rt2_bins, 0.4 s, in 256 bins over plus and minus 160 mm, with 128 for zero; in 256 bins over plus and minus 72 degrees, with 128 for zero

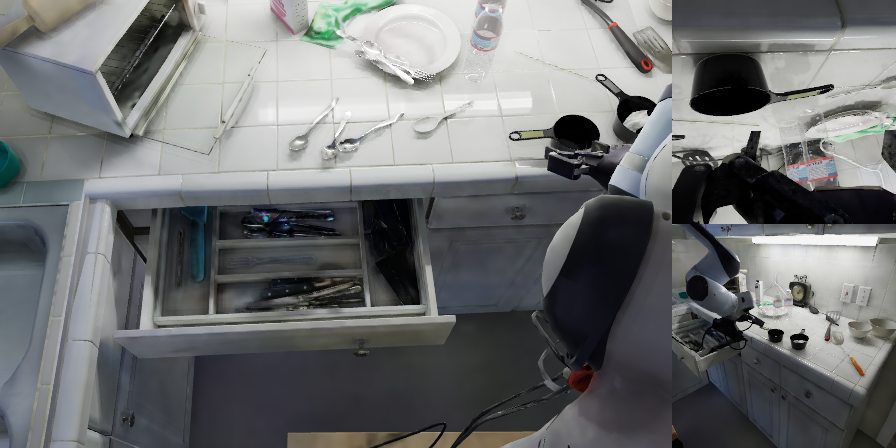R 555 -186 325, 75 28 -60, -23 96 16, 85. Camera -16 209 1165, 46 0 -89, -1 -100 -1

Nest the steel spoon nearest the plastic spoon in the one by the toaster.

0 144 175 130 123 147 132 0
